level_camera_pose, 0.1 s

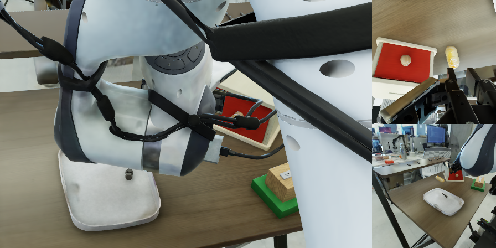R 79 563 737, 14 74 66, -99 3 17, 22. Camera 690, 9 63 77, 99 -15 0
R520641434514574566401503517022

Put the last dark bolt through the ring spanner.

R512642426507575565400500510022
